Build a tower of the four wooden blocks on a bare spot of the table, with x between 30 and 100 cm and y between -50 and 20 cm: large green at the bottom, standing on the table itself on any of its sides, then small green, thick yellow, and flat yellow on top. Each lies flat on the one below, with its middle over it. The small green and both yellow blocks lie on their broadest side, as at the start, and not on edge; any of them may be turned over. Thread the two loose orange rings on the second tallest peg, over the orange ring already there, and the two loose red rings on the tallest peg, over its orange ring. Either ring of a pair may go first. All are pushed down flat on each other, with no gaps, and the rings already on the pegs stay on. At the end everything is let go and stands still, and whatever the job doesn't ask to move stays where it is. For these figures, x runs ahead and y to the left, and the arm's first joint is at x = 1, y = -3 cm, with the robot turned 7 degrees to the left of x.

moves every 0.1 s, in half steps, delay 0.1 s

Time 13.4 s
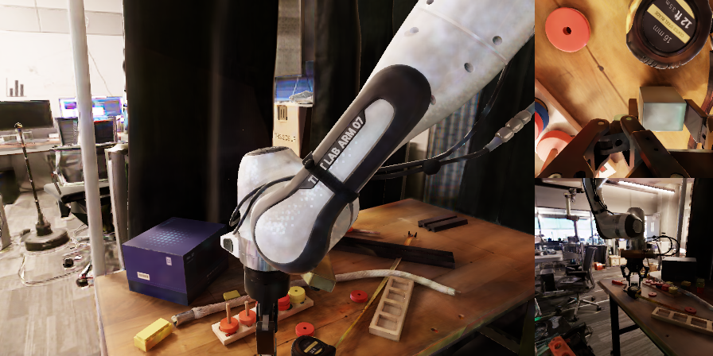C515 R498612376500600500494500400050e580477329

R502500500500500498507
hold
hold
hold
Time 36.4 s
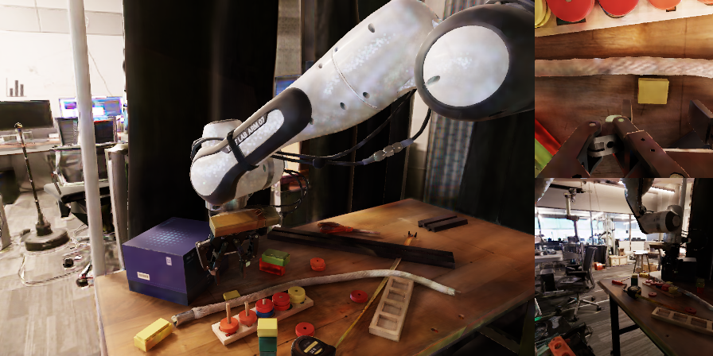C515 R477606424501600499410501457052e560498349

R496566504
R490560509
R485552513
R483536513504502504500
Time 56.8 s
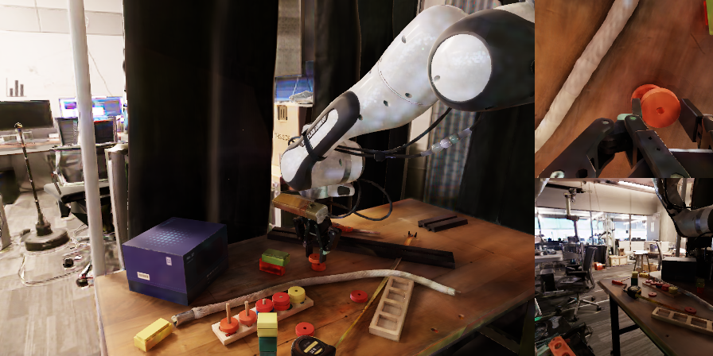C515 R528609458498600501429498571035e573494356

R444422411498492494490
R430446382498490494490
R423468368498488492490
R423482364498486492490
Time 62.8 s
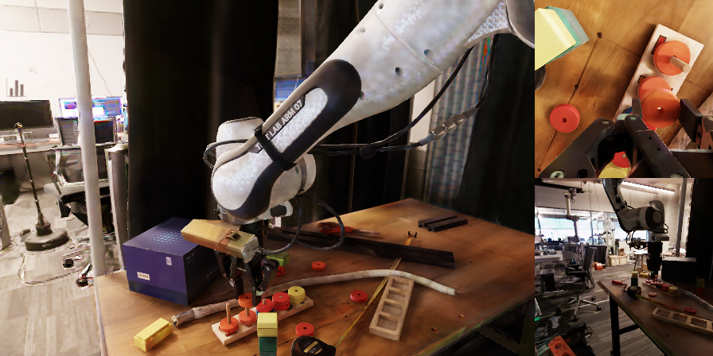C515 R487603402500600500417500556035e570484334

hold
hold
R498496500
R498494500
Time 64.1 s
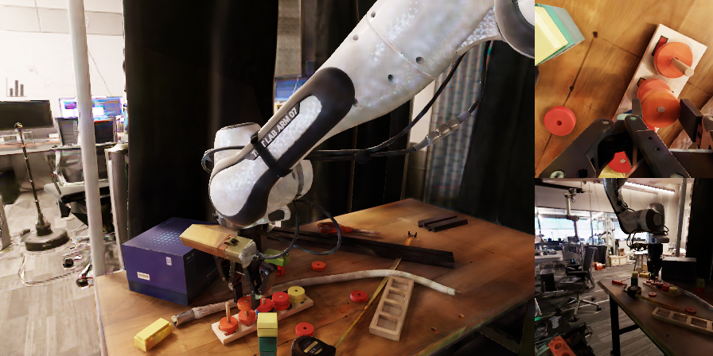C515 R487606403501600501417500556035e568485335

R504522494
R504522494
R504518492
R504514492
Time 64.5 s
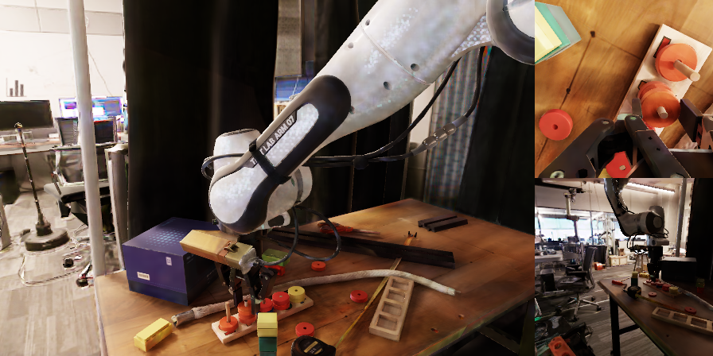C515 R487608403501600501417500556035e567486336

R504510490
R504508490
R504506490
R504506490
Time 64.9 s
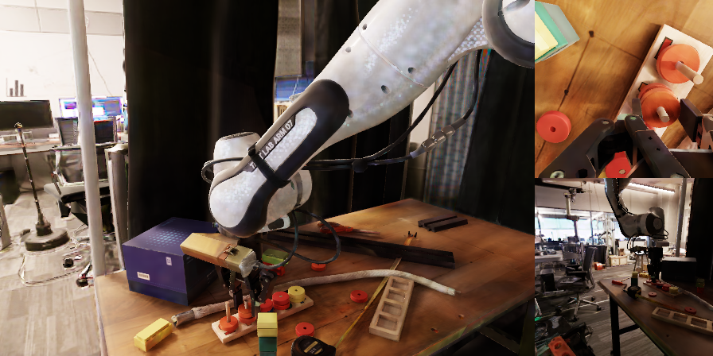C515 R487610403501600501417500556035e567486336

R504504490
R504504490
R504504490
R503502490
R503500490
R503500490
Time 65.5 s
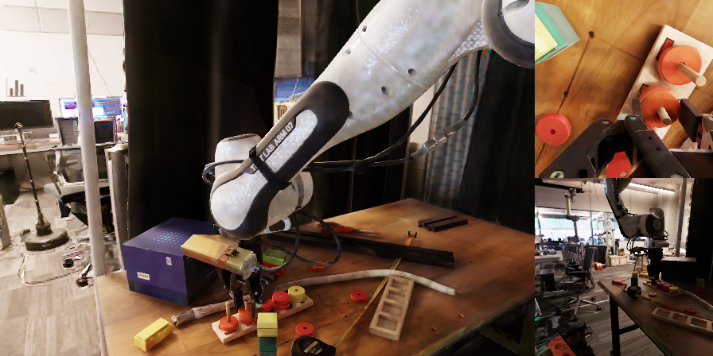C515 R487610403500600501418500557035e567486336

R504498492
R504498492
R504498492
R502500494
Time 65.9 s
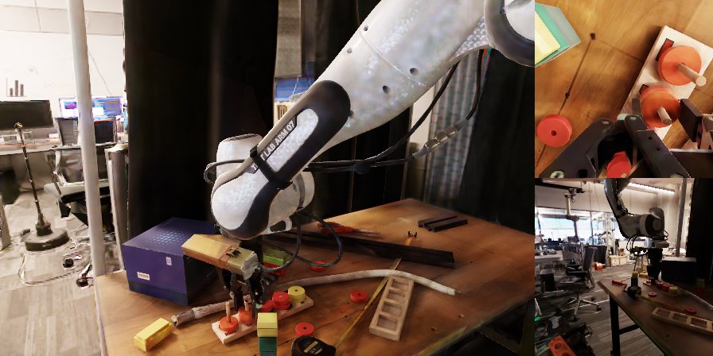C515 R487610402500600500417499556035e567486336

hold
hold
hold
hold
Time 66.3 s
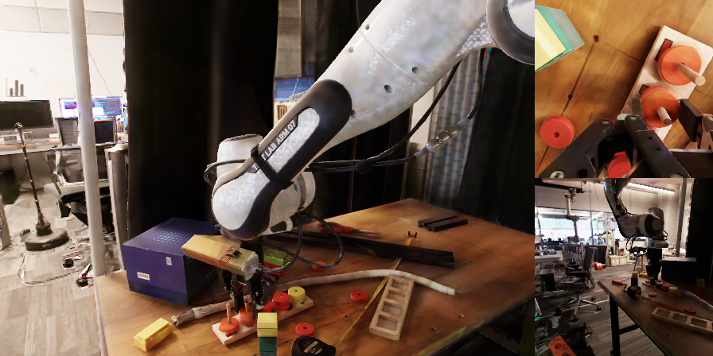C515 R488610402500600500417500556035e567486335

hold
R500498502498500498521
R500498502500500498521
R500498502500500498521
R500498502500500498514
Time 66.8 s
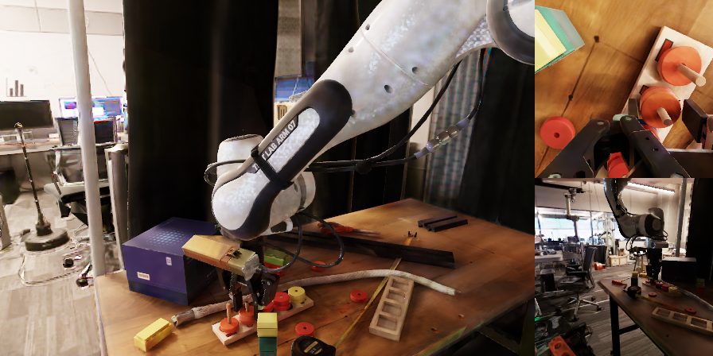C515 R488611401500600500417500556050e567486336

R500498504500500498505
R500498504
R500496506
R498496506
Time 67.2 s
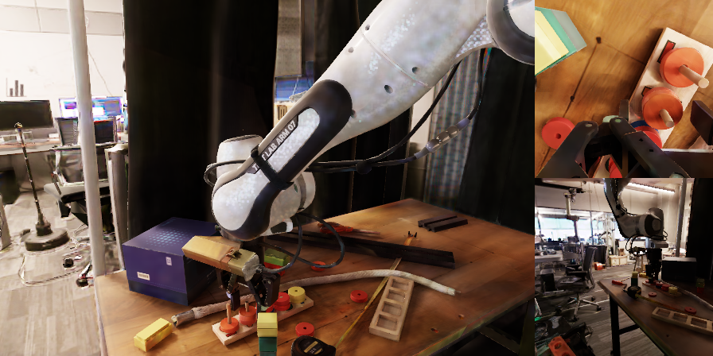C515 R488611401500600500417500556055e567486336

R498496506
R498498506
R500498506
R500500504
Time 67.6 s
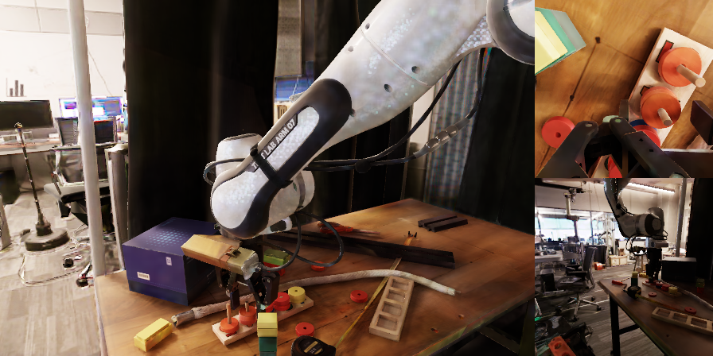C515 R487610401500600500417500556055e567486336

R502502504
R502502504
R502502502
R502502502
R500502502
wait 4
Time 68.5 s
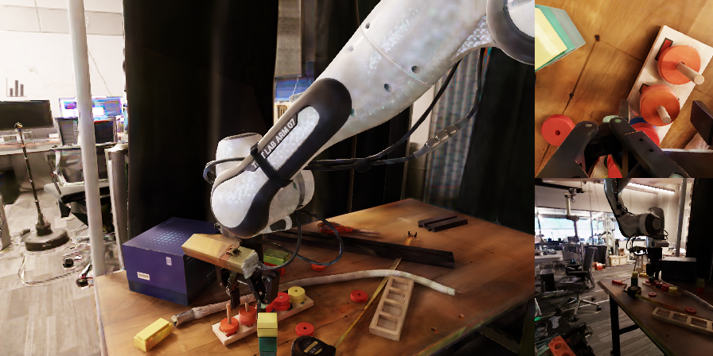C515 R488610402501600500417501556055e568485336

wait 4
R500482500
R500464500
R513440515500504500500
R527418529
R559426563500510502500
R583442592498516502500
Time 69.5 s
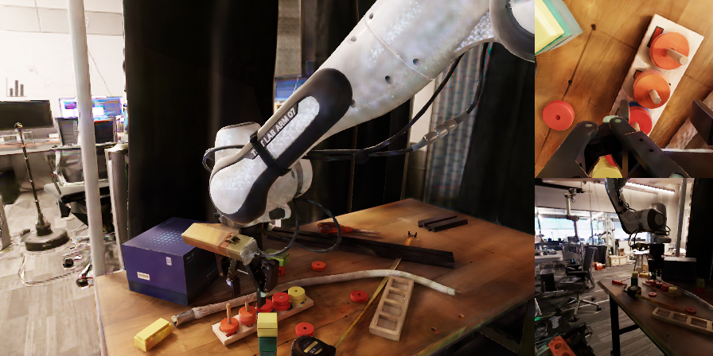C515 R489602407501600501418501558055e569485336

R604468615498520502500
R610488626498522502500
R606498625498522504500
R598504623496524504500
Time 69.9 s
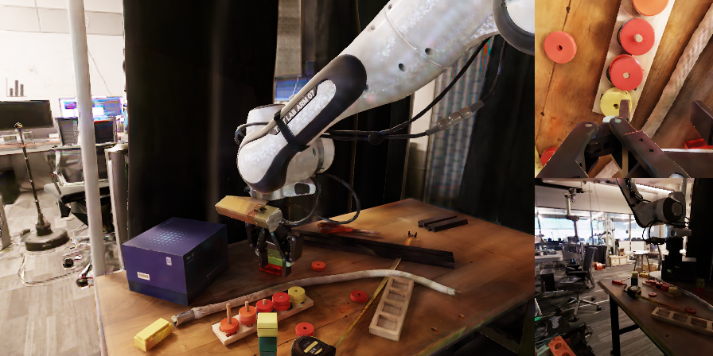C515 R507598426502600502426500568055e573484340

R588508619496524506500
R580510618496522506500
R567514607496518506500
R557518599496516506500
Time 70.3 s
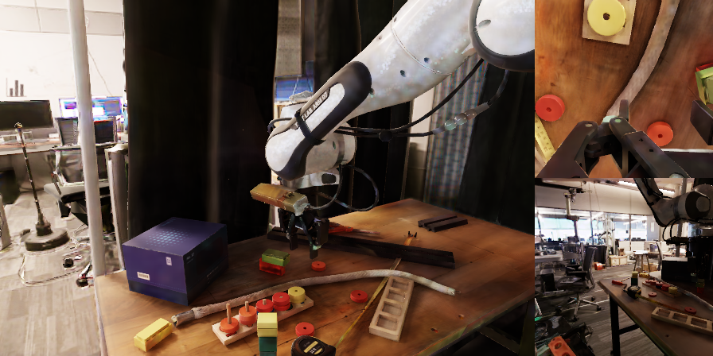C515 R523599445503600502436500577055e575487347

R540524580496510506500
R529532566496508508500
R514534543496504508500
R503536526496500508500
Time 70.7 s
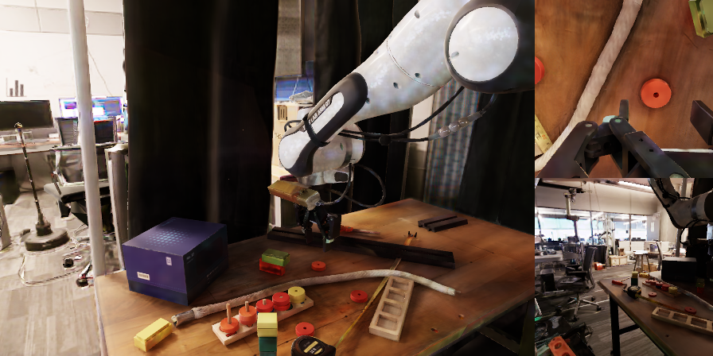C515 R530602456503600502440501580055e574491353

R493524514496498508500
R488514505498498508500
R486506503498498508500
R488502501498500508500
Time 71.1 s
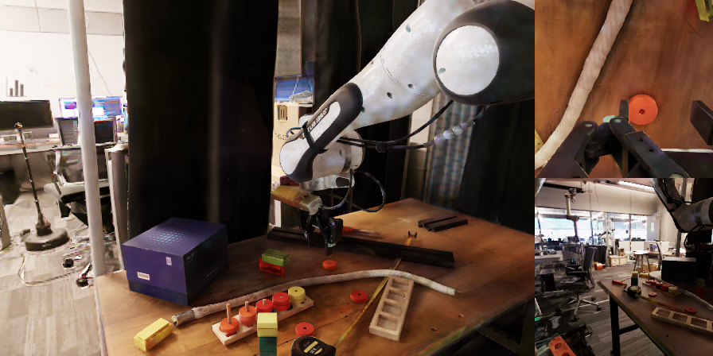C515 R531605457504600501440502580055e573493355

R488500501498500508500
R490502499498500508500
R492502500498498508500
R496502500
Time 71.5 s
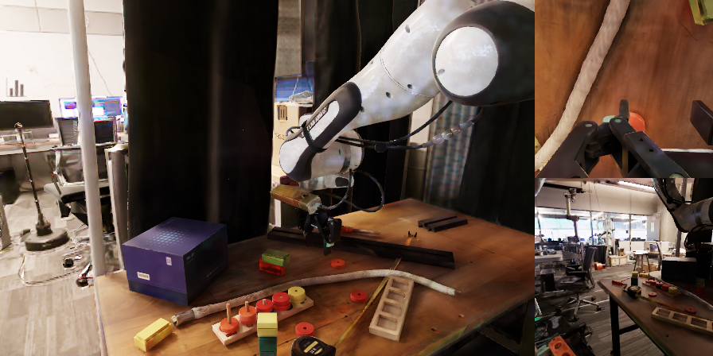C515 R530605457502600500440501580055e573493355

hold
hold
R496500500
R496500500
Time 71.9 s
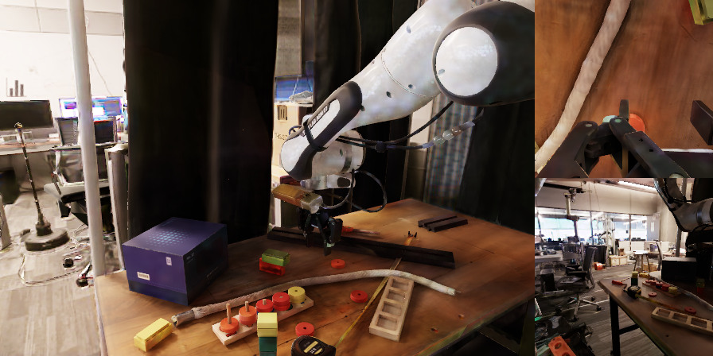C515 R530605458500600499440501580055e573493355

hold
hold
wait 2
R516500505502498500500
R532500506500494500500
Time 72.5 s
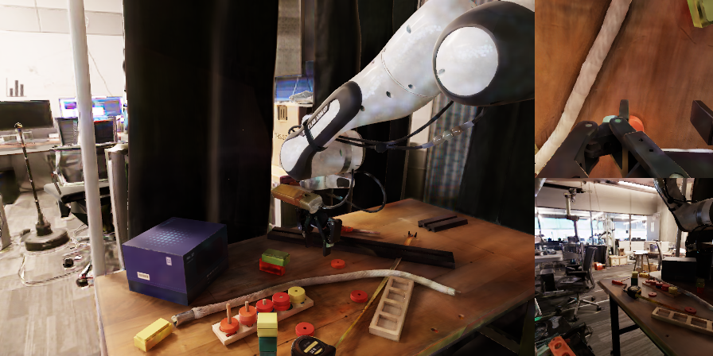C515 R530605458500600499440500580055e574493356

R548502508500490500500
R558504507500486500500
R562508503500484500500
R560512497500482500500
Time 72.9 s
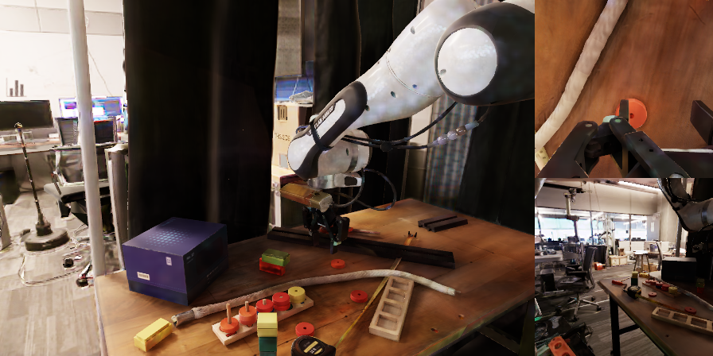C515 R536606460500600499436500577055e575493357

R548524492500486500500
R537532488500488500500
R521542485500494500500
R511550485
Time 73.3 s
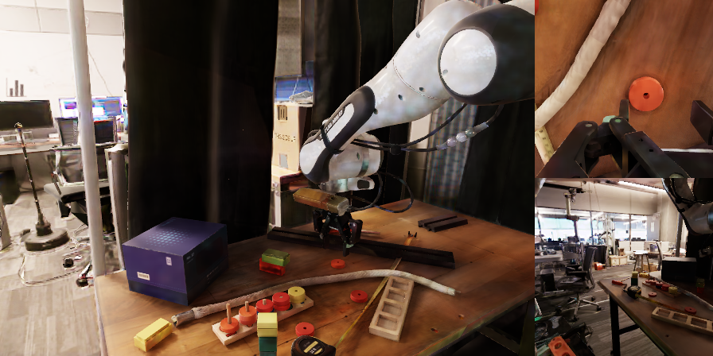C515 R543609462500600499431501572055e577494358

R505544488
R503538490
R502524492
R502512494
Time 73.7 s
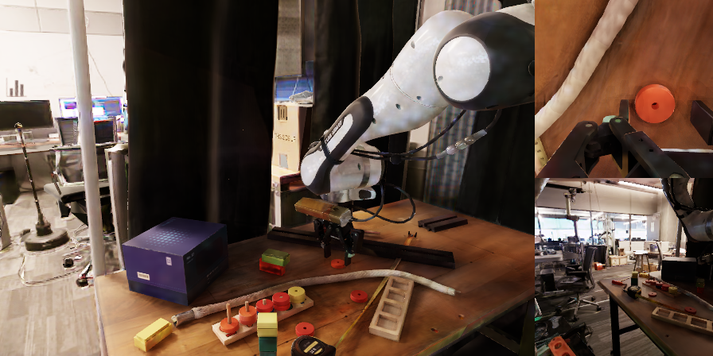C515 R543615461500600499430501572055e576495359

R502504494
R502502494
R502502492
R502502492
R504502492
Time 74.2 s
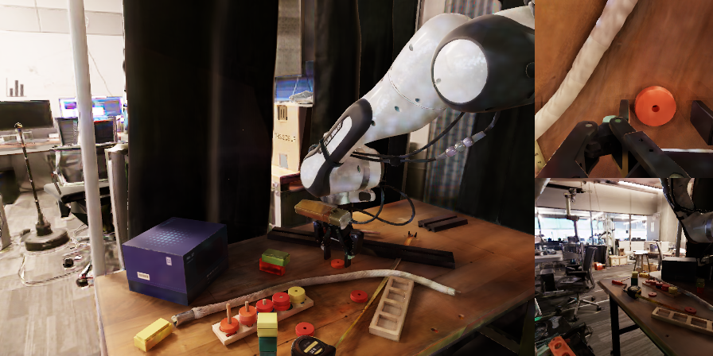C515 R543616461500600499430501572055e576495360

R504500492
R502498494
R500496496
R500494496
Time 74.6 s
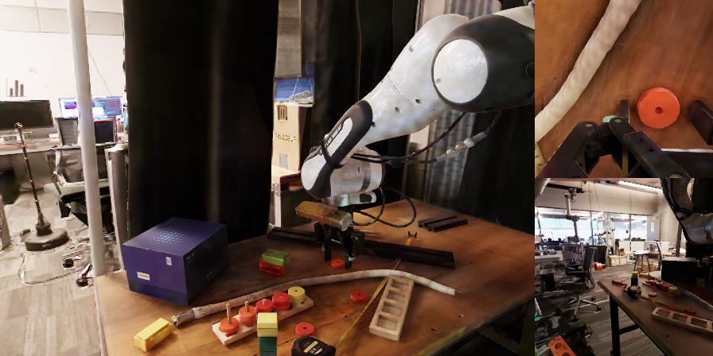C515 R544617460500600499430501572055e576495360

R500494496
R500494496
R500496496
hold
hold
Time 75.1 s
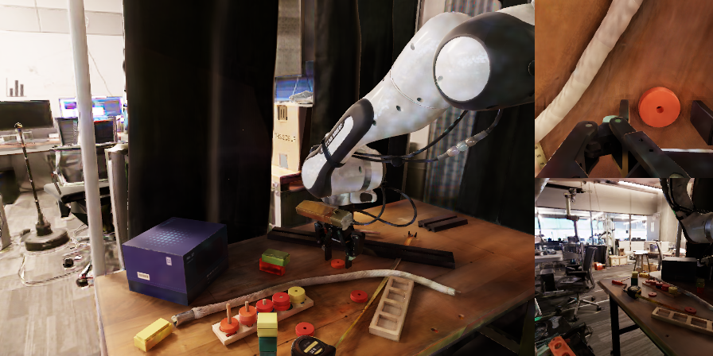C515 R544616460500600499430500572055e576495359

hold
hold
hold
R500500502500500500460
R500500502500500500460
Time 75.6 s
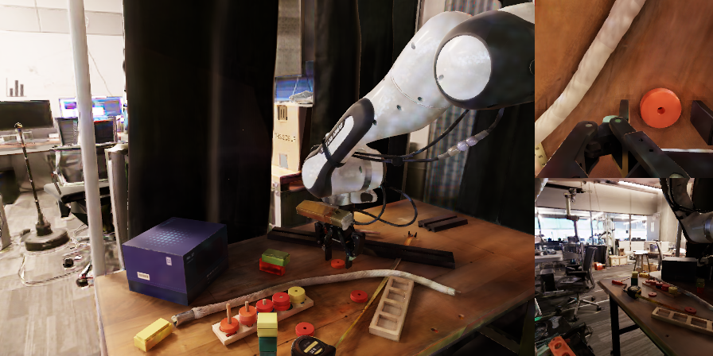C515 R544616460500600499430501572053e576495359

R500500502500500500460
R500500502500500500460
R500500502500500500465
R500500502500500500465
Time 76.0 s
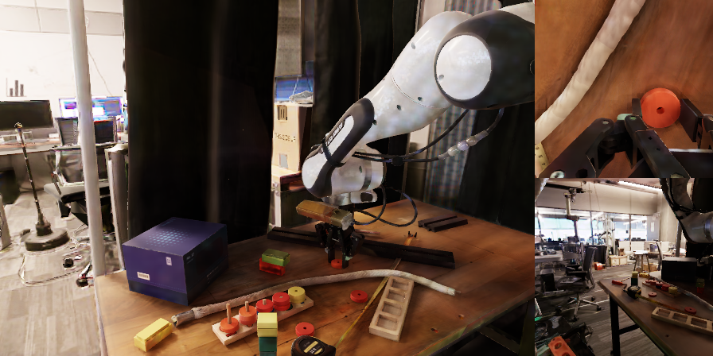C515 R544616460500600499430500572035e576495359

R500500502500500500465
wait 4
R500484502
R500468502
R494436496
R489408487500498498490
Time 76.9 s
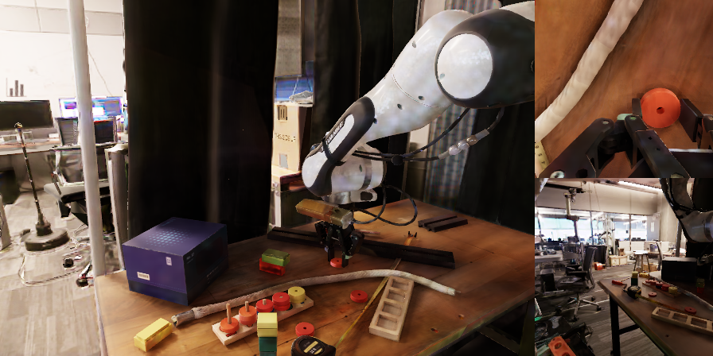C515 R543614460499600500430499572035e577494358

R462402454498494498490
R440406425498492496490
R419432398498490494490
R410460379498492492490
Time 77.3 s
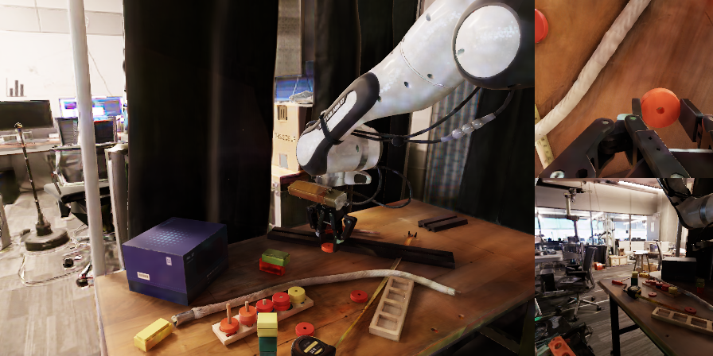C515 R533600454496600501427496568035e578488352

R406480371497490490490
R408490369499490490490
R410490373498490492490
R412488379500490492490
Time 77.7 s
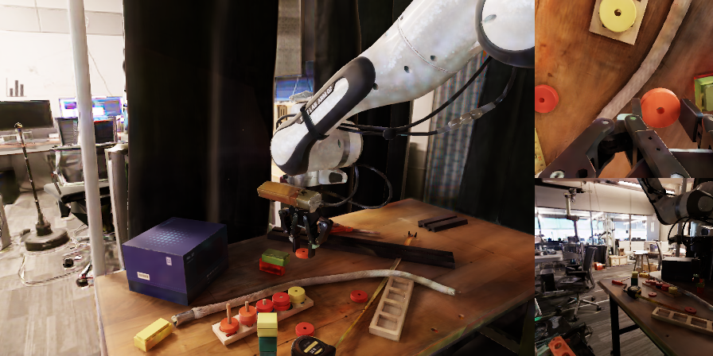C515 R515598436497600499422498563035e576484344

R416486388502492492490
R419486396502492492490
R431490408502494494490
R440494419502496494490
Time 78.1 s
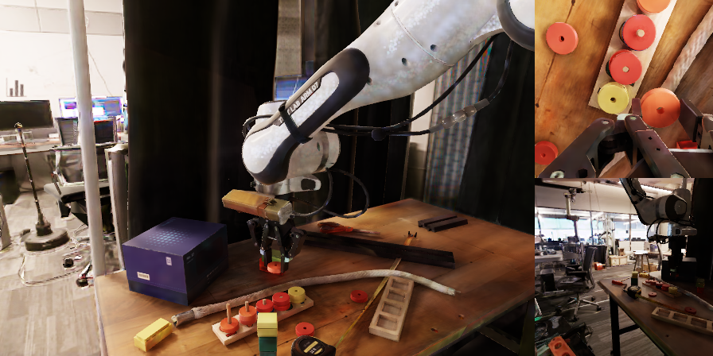C515 R498597419497600499419498558035e574483338

R457500436502498492490
R467504448502500492490
R482510467504502492490
R493516480504502492490
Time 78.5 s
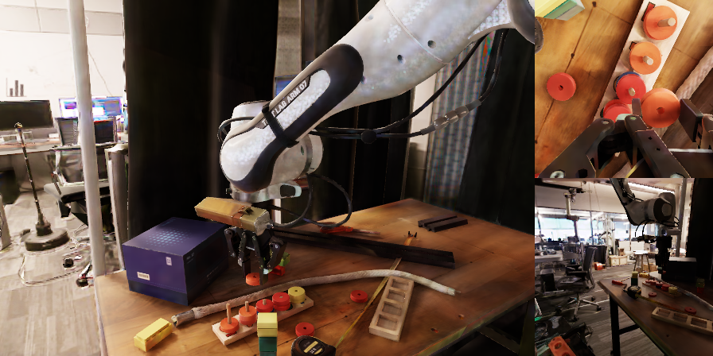C515 R490597409497600498417499556035e573483336

R502514494504504492490
R508512502504504494490
R508510508504504494490
R507508510504504494490
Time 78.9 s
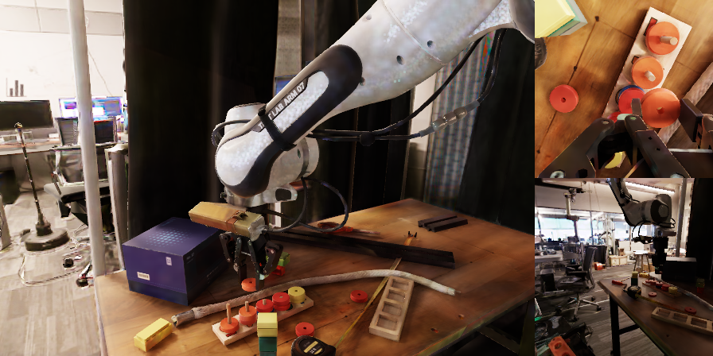C515 R489598407498600498417500556035e572483335

R505508510504502494490
R505508510504502494490
R506506508504502496490
R502506506
R500502504
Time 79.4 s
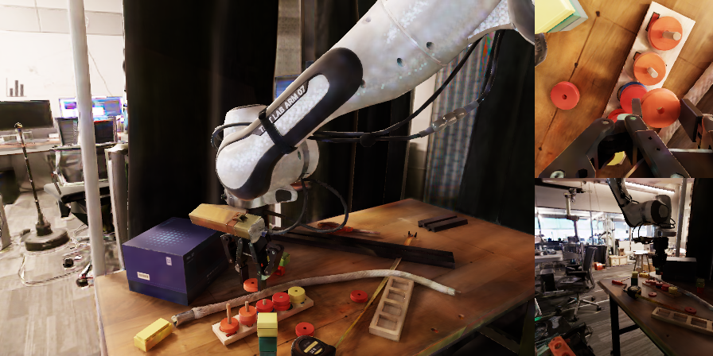C515 R490598408500600499418500557035e572483335

R498502504
R498500504
hold
hold
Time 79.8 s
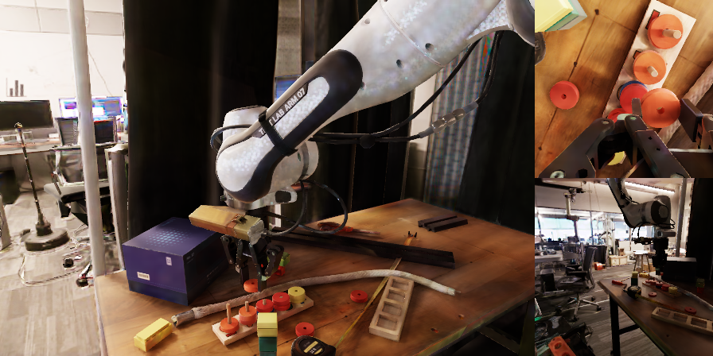C515 R490599408500600500418500557035e572483335

hold
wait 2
R496502494
R495504488
R493506482
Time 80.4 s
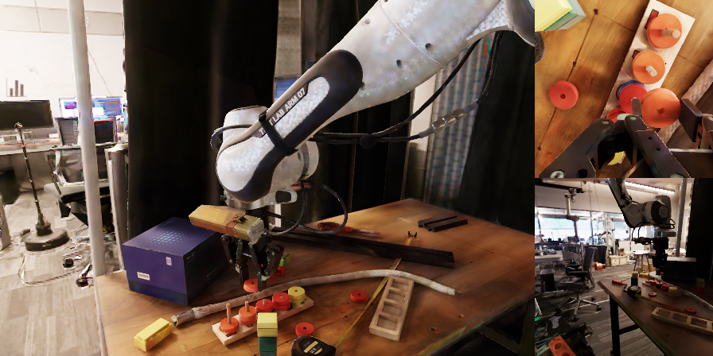C515 R490599408500600500418500557035e572483335

R493508478
R495510476
R497512474
R499512474
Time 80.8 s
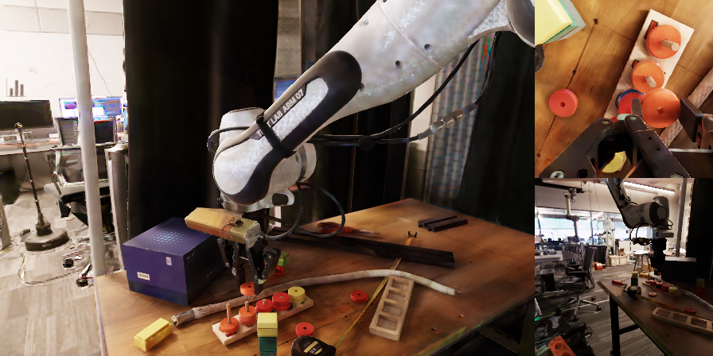C515 R488600405500600499418500557035e571483335

R499514472
R501514478
R501516482
R503512488
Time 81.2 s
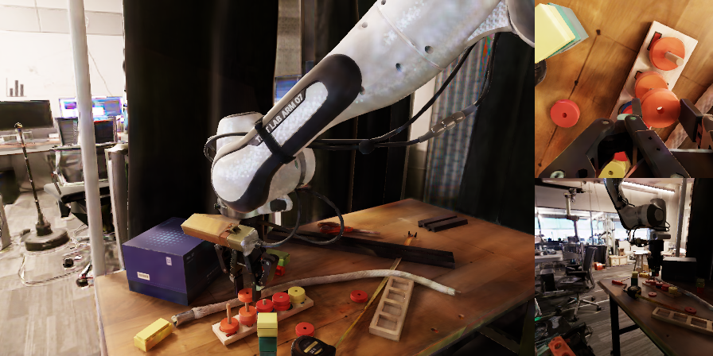C515 R488601403500600499418500557035e571483335

R504510492
R504506492
R504504492
R504502492
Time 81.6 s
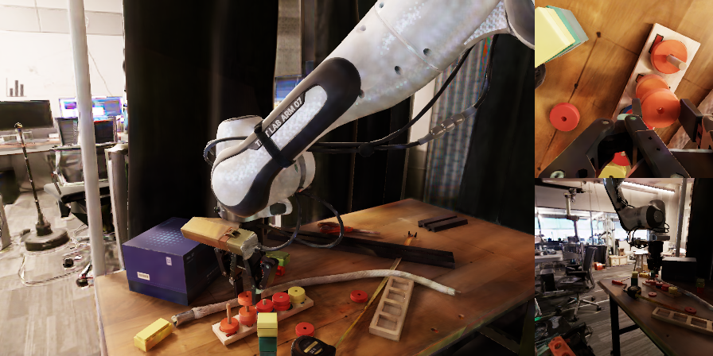C515 R488603402500600499418500557035e571483335

R504502492
R504502494
R504500496
R504498500
R504500500
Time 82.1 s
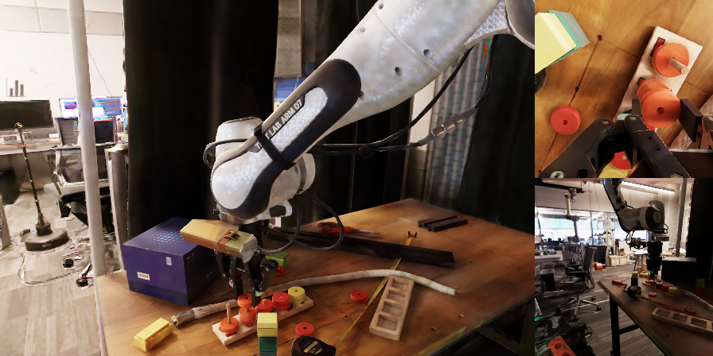C515 R487603402500600500418500557035e570483334

R504500500
hold
hold
R500498500
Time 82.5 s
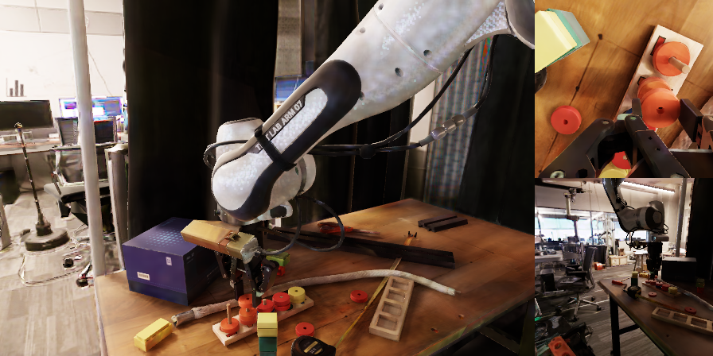C515 R488603402500600500418500557035e570483334

R500500500
hold
R500500502
hold
R498500502
hold
R496502502
R496502502
R496502502
R494504504
R494504504
R494506504
R494508504
R494510502
R496514502
R498518500
R498522500
R498526500
R496524500
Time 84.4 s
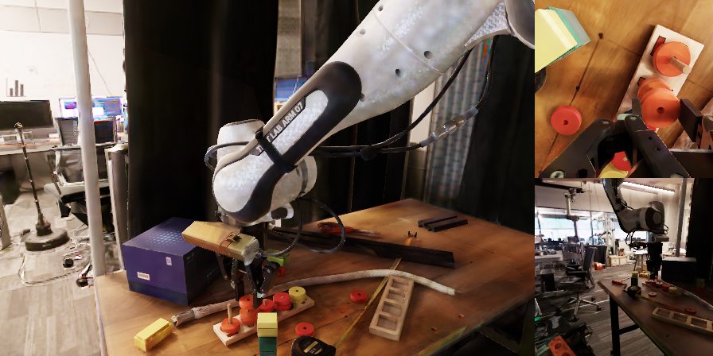C515 R488605402500600500418500557035e570484334

R496522500
R494520500
R494516500
R494514500
